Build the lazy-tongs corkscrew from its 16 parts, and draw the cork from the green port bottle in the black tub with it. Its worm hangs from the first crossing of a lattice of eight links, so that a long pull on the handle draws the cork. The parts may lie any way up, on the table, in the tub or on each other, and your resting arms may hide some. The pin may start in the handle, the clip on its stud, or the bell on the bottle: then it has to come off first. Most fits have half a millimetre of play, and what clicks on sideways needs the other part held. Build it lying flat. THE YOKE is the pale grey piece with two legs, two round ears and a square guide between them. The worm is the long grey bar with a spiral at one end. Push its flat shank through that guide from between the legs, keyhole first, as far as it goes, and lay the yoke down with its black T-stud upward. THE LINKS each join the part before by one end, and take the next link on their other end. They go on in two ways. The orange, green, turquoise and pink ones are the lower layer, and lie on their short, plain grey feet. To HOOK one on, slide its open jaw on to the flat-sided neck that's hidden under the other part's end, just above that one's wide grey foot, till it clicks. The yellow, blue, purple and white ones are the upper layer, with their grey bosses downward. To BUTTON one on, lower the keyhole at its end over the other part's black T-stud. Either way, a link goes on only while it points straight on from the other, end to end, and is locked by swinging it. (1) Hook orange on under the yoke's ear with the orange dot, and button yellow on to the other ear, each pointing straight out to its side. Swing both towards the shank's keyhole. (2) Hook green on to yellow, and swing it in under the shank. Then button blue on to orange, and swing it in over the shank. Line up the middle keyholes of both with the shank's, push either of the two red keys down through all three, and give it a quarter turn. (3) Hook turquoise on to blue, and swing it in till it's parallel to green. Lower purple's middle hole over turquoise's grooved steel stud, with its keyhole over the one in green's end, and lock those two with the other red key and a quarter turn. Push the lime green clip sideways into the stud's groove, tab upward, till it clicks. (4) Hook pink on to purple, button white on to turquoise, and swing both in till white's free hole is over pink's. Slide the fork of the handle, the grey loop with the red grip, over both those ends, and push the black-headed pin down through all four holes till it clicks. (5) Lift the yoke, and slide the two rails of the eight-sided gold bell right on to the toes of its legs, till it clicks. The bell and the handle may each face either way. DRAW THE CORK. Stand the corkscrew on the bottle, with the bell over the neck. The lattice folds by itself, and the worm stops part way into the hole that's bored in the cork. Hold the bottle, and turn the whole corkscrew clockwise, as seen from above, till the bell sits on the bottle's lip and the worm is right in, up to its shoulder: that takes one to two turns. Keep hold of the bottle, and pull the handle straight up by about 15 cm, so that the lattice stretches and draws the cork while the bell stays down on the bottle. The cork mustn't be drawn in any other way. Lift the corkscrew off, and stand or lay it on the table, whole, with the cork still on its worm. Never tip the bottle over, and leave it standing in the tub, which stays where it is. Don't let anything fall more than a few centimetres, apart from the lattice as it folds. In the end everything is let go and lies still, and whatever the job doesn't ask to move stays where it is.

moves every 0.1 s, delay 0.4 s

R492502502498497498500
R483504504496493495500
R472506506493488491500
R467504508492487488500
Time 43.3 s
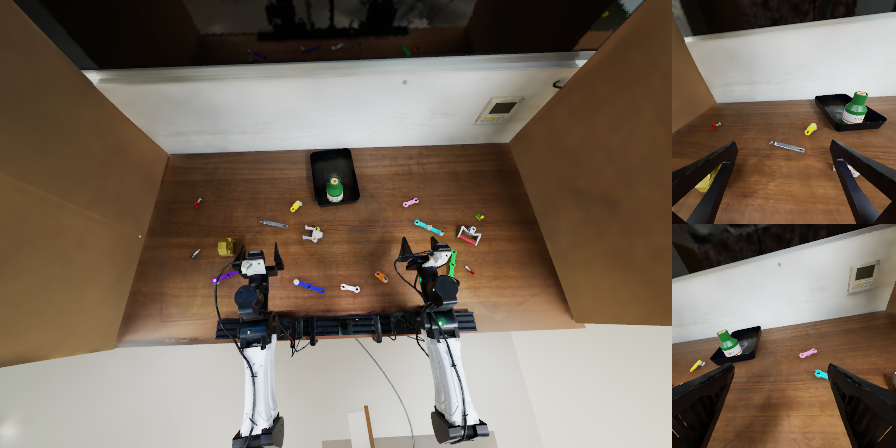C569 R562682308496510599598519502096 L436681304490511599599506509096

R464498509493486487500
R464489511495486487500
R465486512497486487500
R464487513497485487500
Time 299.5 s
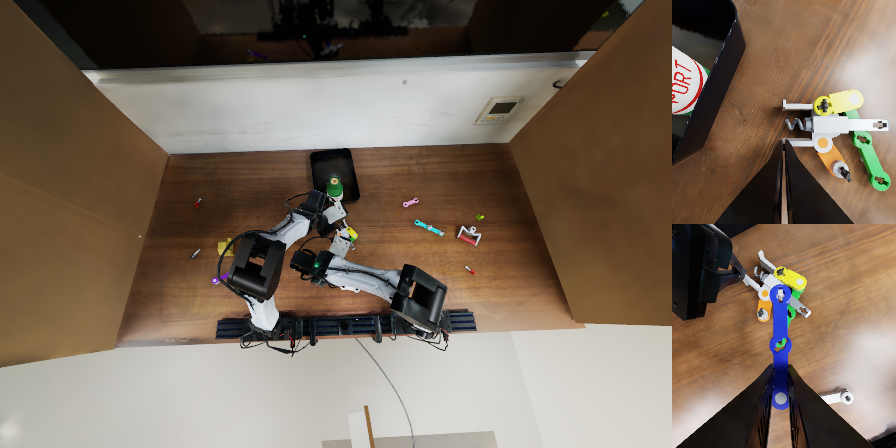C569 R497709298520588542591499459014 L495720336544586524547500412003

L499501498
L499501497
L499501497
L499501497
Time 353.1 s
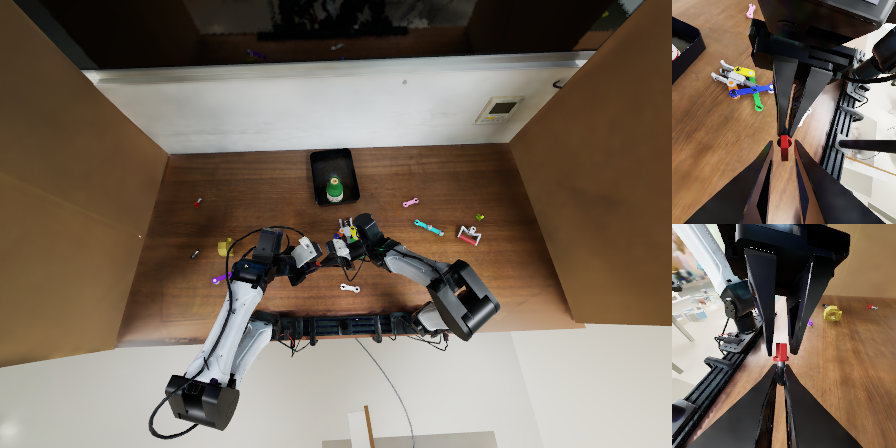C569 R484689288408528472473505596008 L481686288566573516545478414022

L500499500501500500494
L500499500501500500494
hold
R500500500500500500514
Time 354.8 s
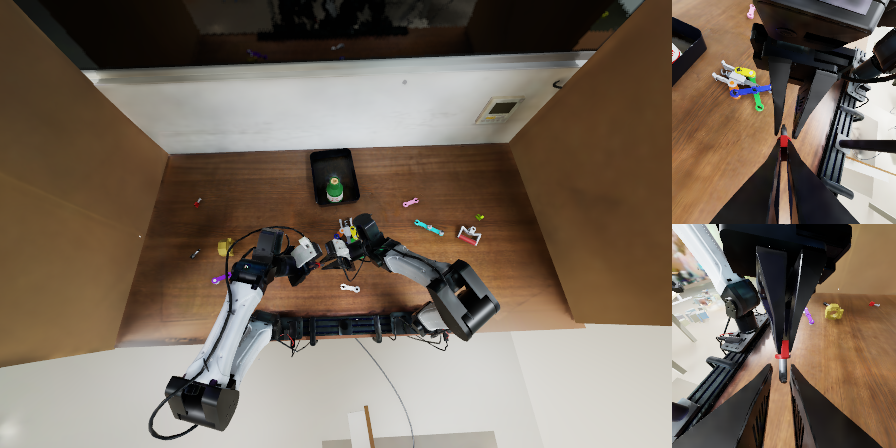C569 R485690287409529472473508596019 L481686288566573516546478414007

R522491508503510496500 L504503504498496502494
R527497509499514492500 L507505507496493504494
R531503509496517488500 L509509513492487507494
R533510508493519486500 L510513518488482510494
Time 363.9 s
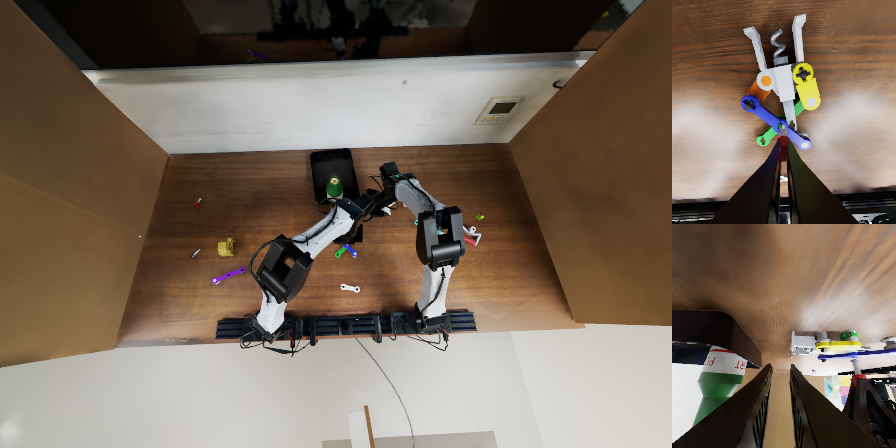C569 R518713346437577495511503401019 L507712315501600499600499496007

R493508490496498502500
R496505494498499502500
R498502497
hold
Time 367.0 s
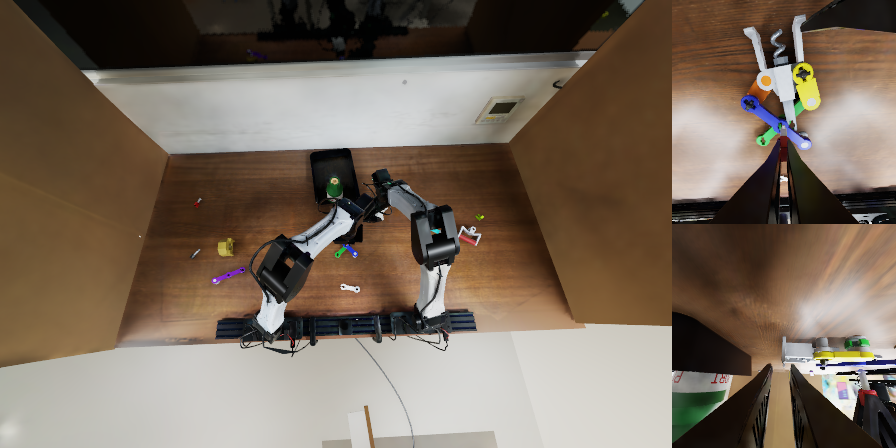C569 R512718343435575493513501401019 L507712315501600499600499496007

hold
hold
hold
hold
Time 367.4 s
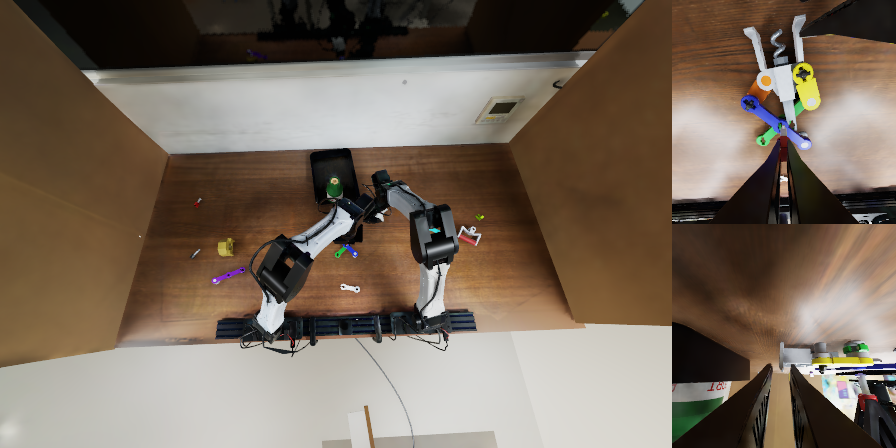C569 R512720342435576492513500401019 L507712315501600499600499496007

R501501501
R500502501
R499502500
R499503500
R499503499
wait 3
R500501500499500500482
R500501500500500500482
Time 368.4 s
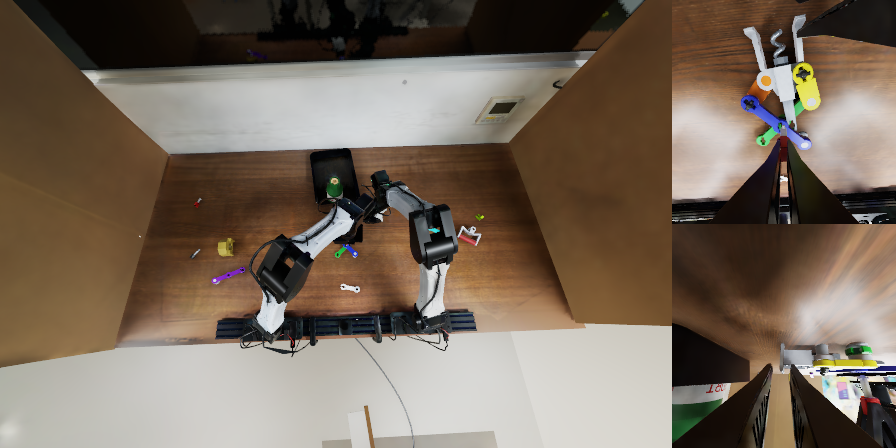C569 R512721342435576492513500401019 L507712315501600499600499496007

hold
hold
hold
hold
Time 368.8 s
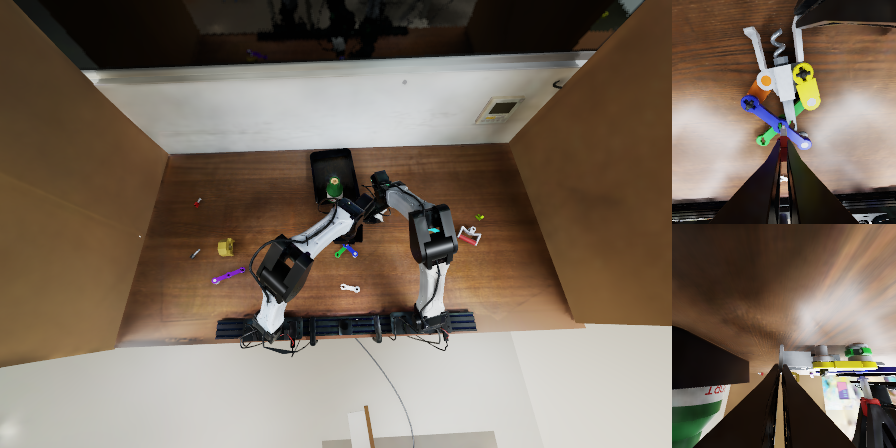C569 R512721342435576492513500401004 L507712315501600499600499496007

R502500501500502500497
R503500502500504500497
R504500501500506500497
R506500500500507499497
R507499500500507498497
R508500500500507498497
R508499500500507498497
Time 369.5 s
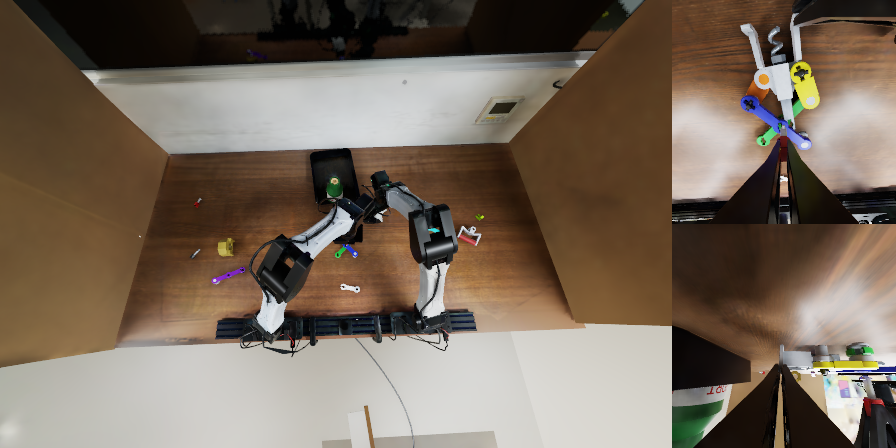C569 R511721342434575493511500401004 L507712315501600499600499496007

R508499501500508497497
R508499501500508497497
R509499501500508497497
R509499501500506496497
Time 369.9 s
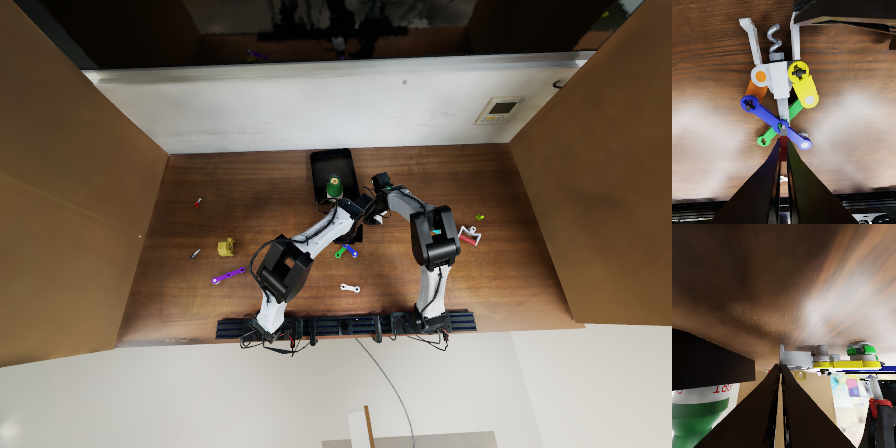C569 R511721343432574497504500400004 L507712315501600499600499496007

R509500501500505496497
R509500501500504496497
R509499501500503496497
R509500501500503496497
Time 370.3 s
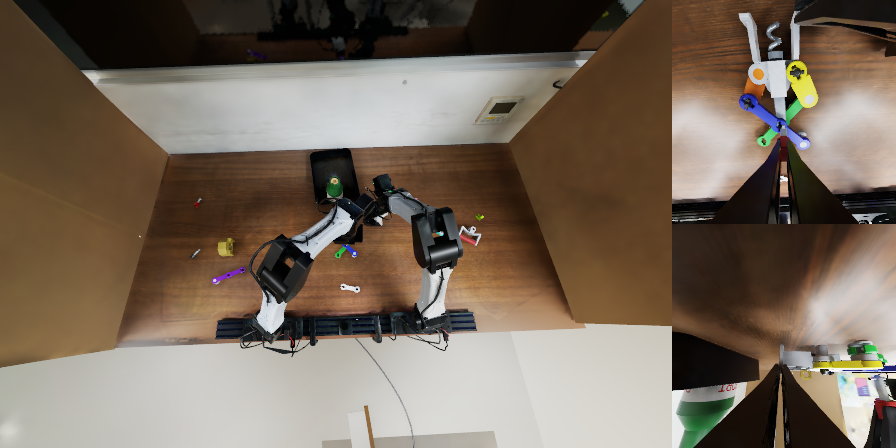C569 R512721343432573501499499400004 L507712315501600499600499496007

R508499501501502496497
R506499500501502496497
R504499500
R502499501
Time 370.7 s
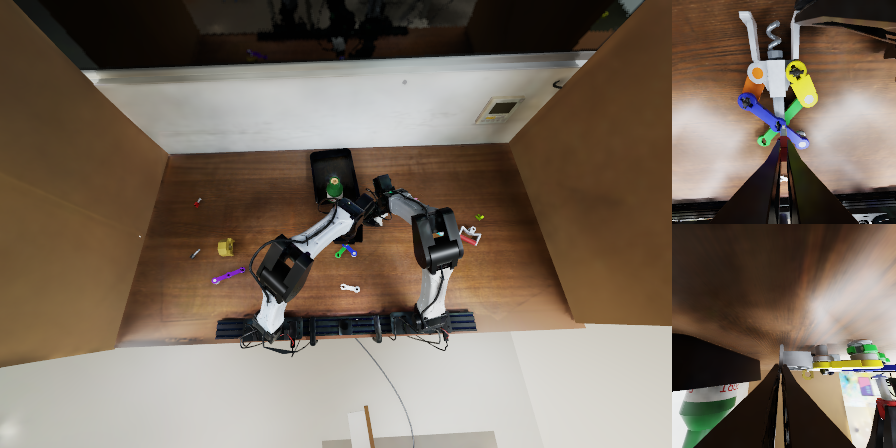C569 R512721343432573501497499400004 L507712315501600499600499496007

hold
hold
hold
hold
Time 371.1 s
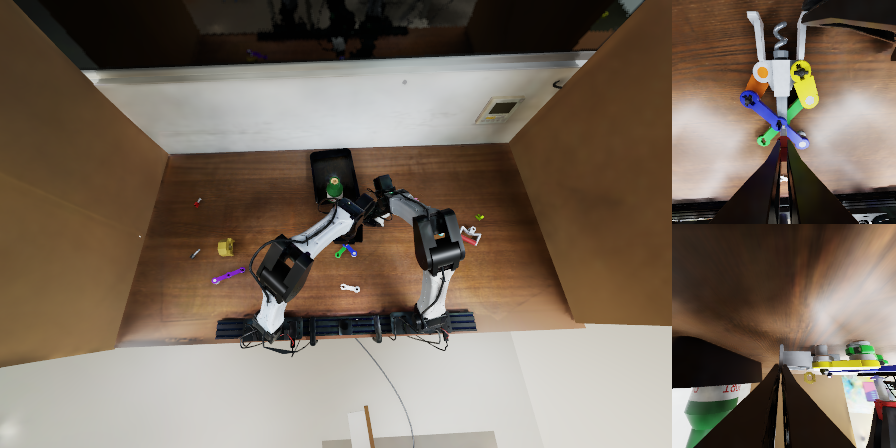C569 R513721343434575503495499400004 L507712315501600499600499496007

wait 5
L498501501
L496501502500499500494
L496501501
L496502501
L495502501500499501494
L494502501
L494502501
L494502501
L495502501
L495502500
L495502500
L496502499
L497502499
L498501499
hold
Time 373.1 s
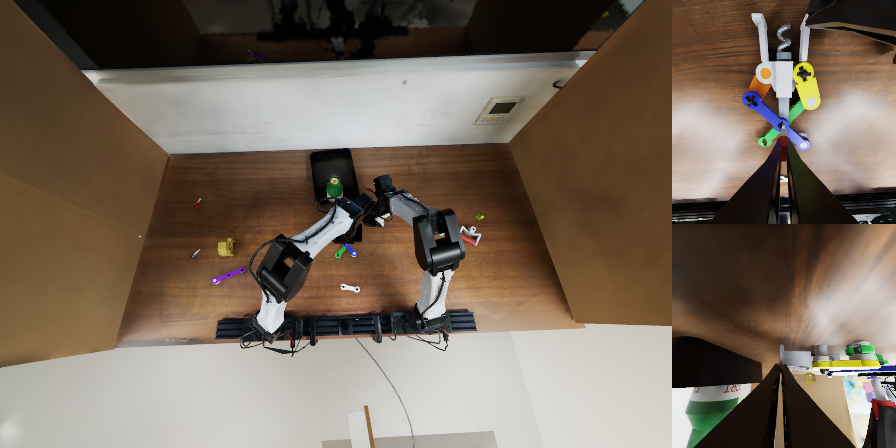C569 R513721343435576503495499400004 L506712316501600499600499497007

hold
hold
hold
hold
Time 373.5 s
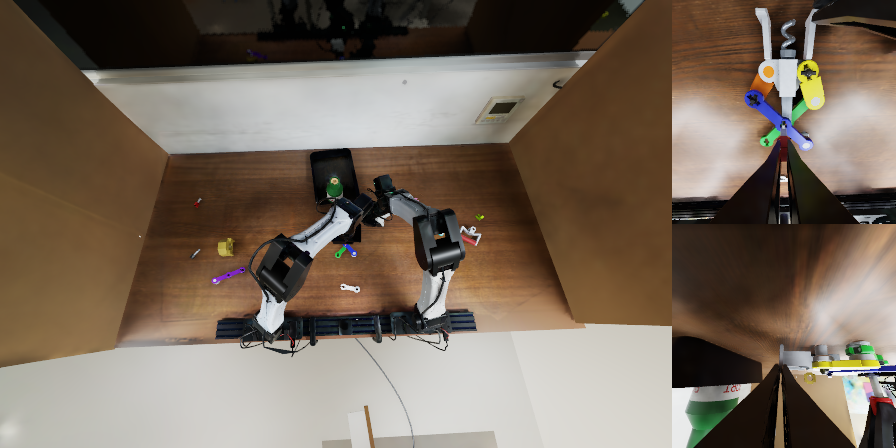C569 R513721343435576503495499400004 L505713315501600498600499497007

hold
L500500501
L501501501
L500502500
L500503500
L500503500
L500503501
L500504500
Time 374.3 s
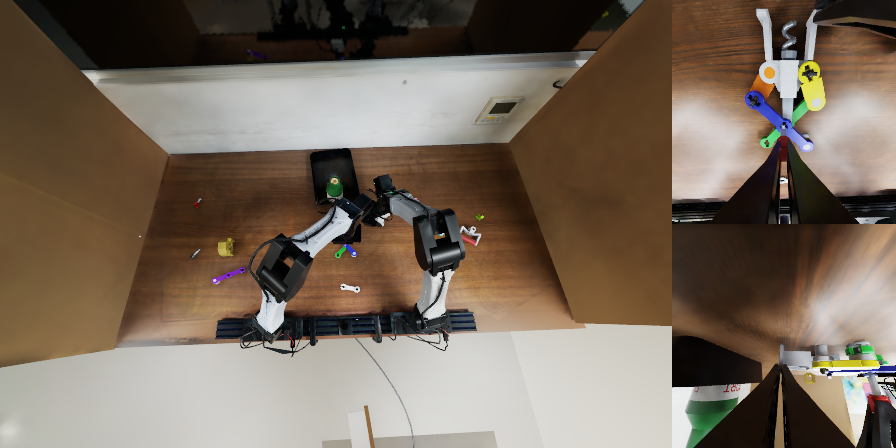C569 R513721343435576503495500400004 L505713316501600499600499497007

L499505500
L499505500
L499504500
L499504499
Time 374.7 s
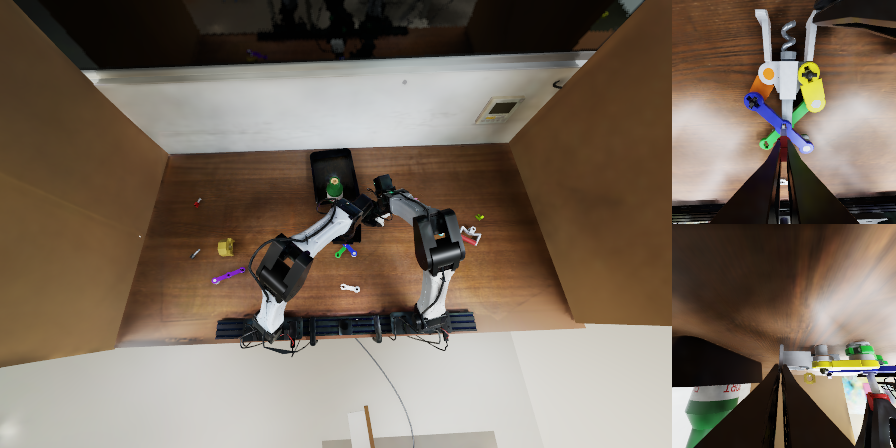C569 R513721343435576503495500400004 L505714316501600499600499497007

L499504499
L499503499
L500503500
L500503500
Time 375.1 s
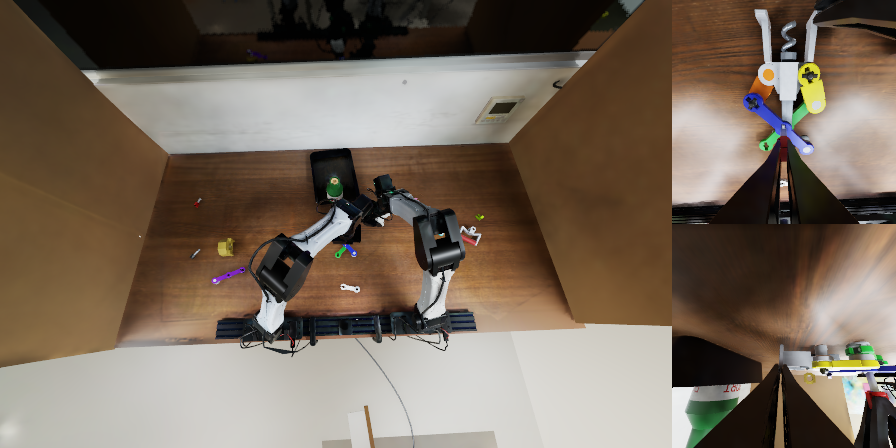C569 R513721343435576503495500400004 L505714316501600499600499498007

L500503500
L500502500
L500502500
L500502500
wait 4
L503500499500501500494
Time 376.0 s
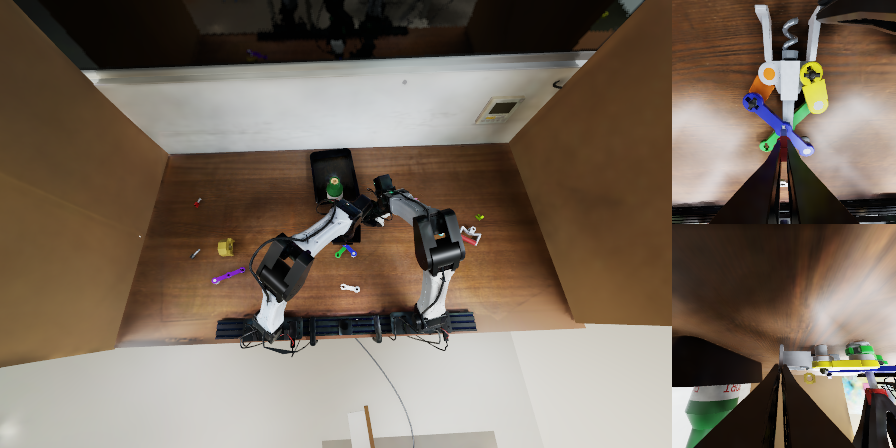C569 R513721343435576503495500400004 L505715316501600499600499498007

L505500499500502500494
L506500499
L507500498500503500494
L506500499
L505500500
L505500500
L505500500
L505499500
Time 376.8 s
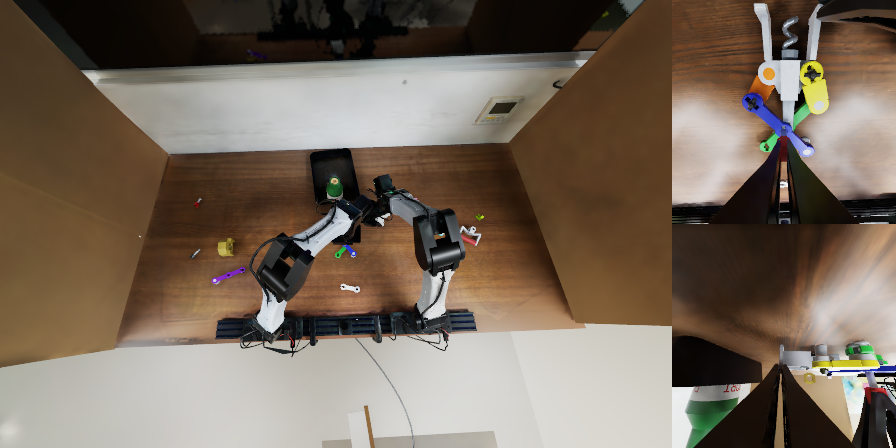C569 R513721343435576503495500400004 L505715316501600498600499497007

L504500499
L503500499
L502500499
L502500499
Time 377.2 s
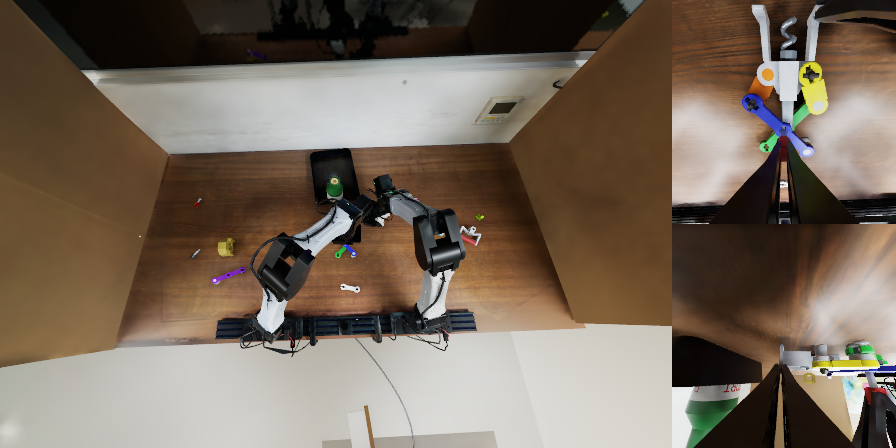C569 R513721343435576503495500400004 L505715316500600498600500496007

L502500499
L502500499
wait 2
L500497501
L499497501
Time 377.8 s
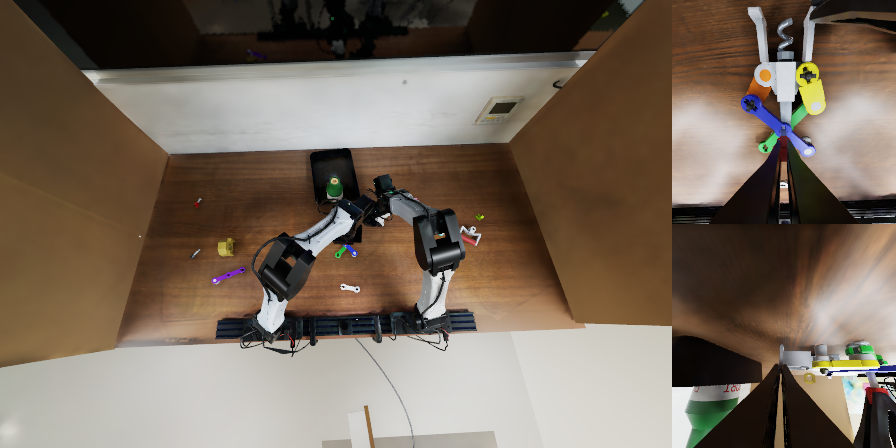C569 R513721343435576503495500400004 L506715316500600499600500495007

L499497501
L500498501
L500500501
hold
L500502501
L500502501
L501503501
L500503501
L500503501
L500503500
L500503500
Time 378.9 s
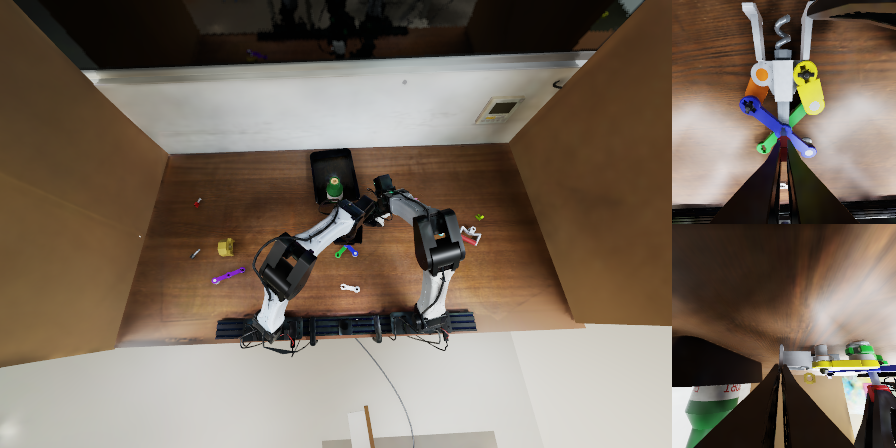C569 R513721343435576503495500400004 L506716316500600499600500495007

L499503500
L499503499
L499503499
L499503499
L499502499
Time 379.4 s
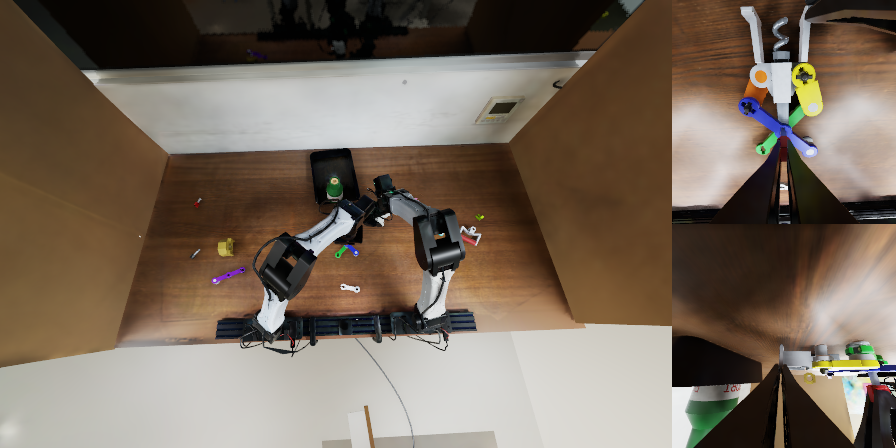C569 R513721343435576503495500400004 L507716316500600499600500495007

L499502498
L499502499
L499502499
L499502499
L499502498499499500494
L499501497499498500494
L499499495499497500494
L498498494499496500494
L498498495499496500494
L498498495499497500494
L498498495
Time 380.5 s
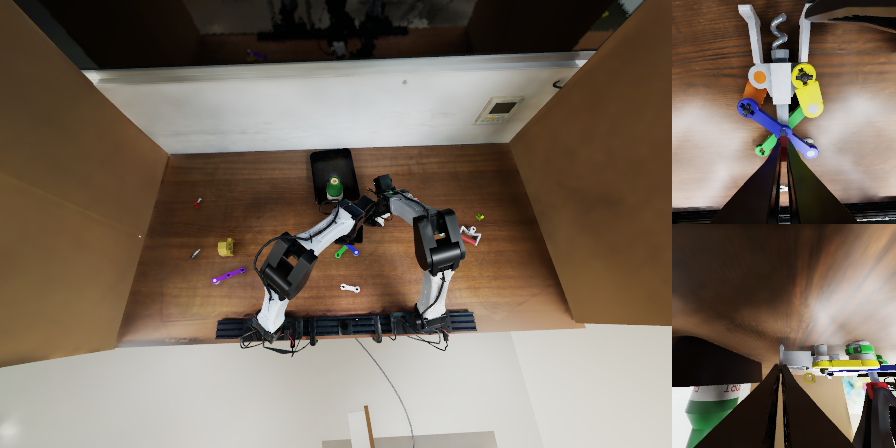C569 R513721343435576503495500400004 L507716316500600499600500495007

L498498496
L497498495
L498497497
L498497497
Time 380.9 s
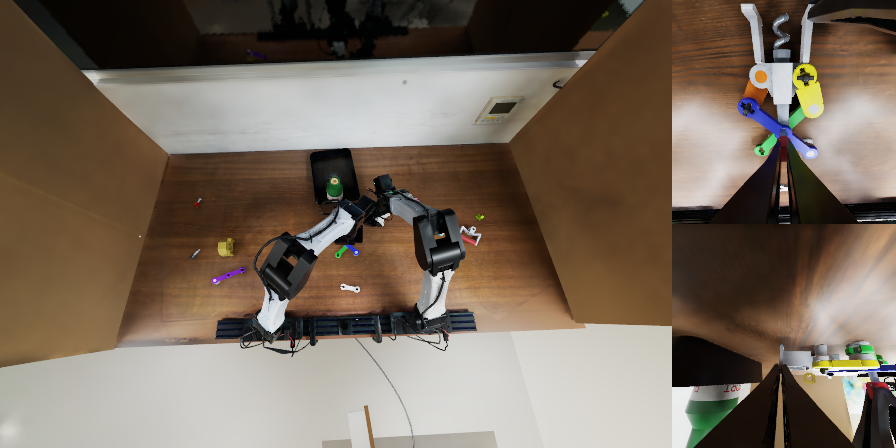C569 R513721343435576503495500400004 L507716316500600499600500497007

L499498498
L499498498
L500497499
L500497500
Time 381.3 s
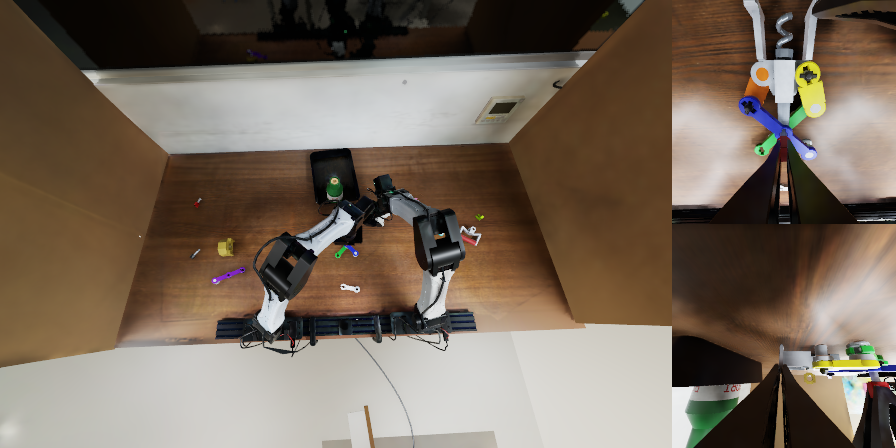C569 R513721343435576503495500400004 L507716316500600499600500498007

L500497501
L500497501
L500497501
L500497501
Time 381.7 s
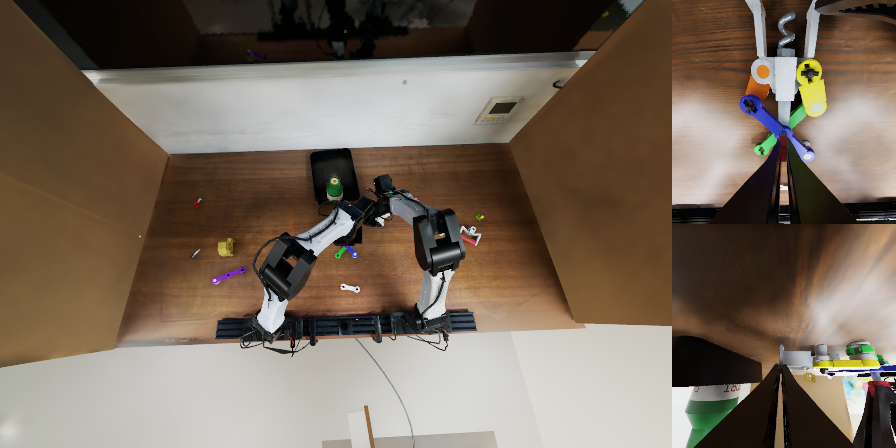C569 R513721343435576503495500400004 L506717315500600498600500499007

L500497501
L501497500
L500498500
L500498499
L499499498500499500494
L499500498
L499500498
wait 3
